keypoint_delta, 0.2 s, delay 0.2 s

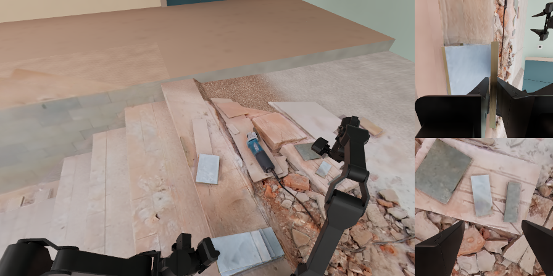R 521 716 526, 25 94 24, 66 1 -75, 69. L 18 732 181, 80 48 37, 46 -88 14, 6. Camera 828, -1 73 69, 100 1 0

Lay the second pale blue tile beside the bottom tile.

R500500500497500503503501496 L505446501499503499505493501
